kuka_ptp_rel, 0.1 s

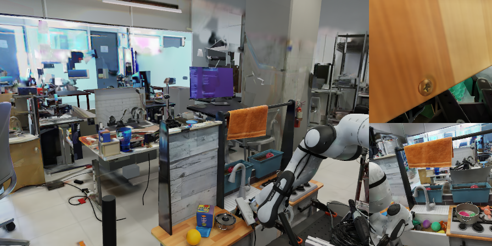R joints -20 89 17 -85 -19 202 90, 682 17 36, 56 21 -81, 83 -14 54, 36. Camera -146 912 860, 80 -55 -23, -57 -82 0

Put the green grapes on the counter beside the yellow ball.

PTP_REL {A1 -0.42, A2 -3.08, A3 -0.21, A4 -3.73, A5 0.14, A6 0.73, A7 0.35}
GRIP(0.0)
